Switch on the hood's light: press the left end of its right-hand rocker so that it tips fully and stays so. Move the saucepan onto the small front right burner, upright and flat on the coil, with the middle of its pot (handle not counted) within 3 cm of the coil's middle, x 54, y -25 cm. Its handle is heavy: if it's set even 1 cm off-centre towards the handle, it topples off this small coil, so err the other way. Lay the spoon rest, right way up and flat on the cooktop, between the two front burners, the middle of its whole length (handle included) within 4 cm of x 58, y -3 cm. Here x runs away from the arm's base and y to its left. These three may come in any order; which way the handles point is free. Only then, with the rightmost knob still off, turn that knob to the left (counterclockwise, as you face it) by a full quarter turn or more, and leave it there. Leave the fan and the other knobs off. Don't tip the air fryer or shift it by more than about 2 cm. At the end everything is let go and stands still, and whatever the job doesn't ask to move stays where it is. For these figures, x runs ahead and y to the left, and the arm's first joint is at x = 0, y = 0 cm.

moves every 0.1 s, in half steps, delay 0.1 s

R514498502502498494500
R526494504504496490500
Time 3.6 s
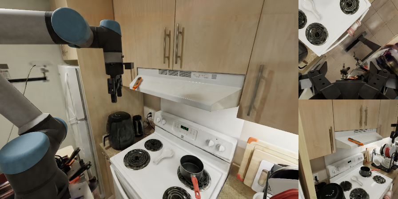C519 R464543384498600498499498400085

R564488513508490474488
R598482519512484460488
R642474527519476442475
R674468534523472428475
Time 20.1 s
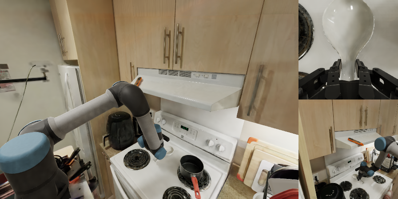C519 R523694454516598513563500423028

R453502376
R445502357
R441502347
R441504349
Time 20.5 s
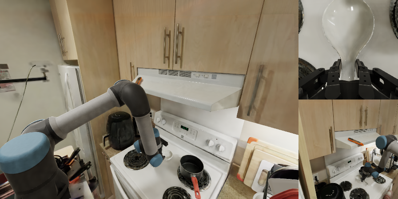C519 R517694438516598513563500423028

R441506353
R455518386
R467530416
R478538448
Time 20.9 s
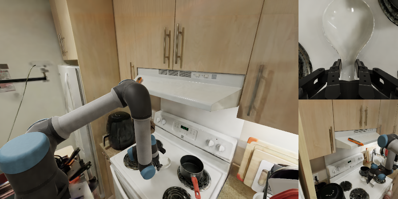C519 R511695424516598513563500423028

R486546470
R490540484
R492536492
R496524496500500500524
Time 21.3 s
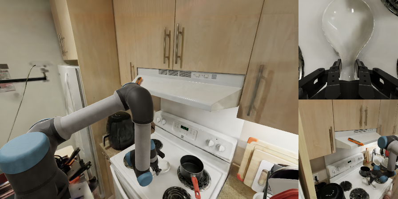C519 R509700419516598514563500423028

R496518498500500500524
R498512500500500500524
R498508500500500500524
R498506500500500500521
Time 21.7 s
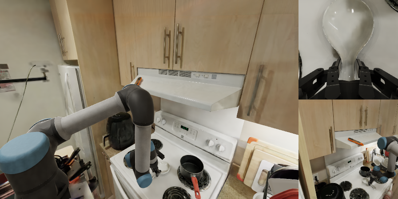C519 R509701419516598514563500423039

R498506500500500500506
R498506500
R498506500
hold
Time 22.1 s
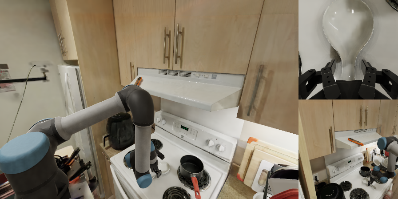C519 R509701419516598514563500423052

hold
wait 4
R504480498
R506462496
R516416490500498500500
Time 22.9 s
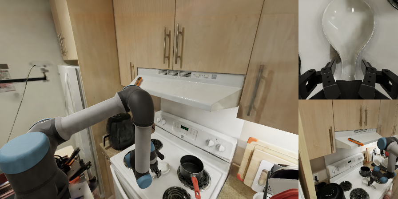C519 R509701419516598514563500423052

R526374486500494500500
R550360470504476498500
R572360457506460496500
R599382439510434494505
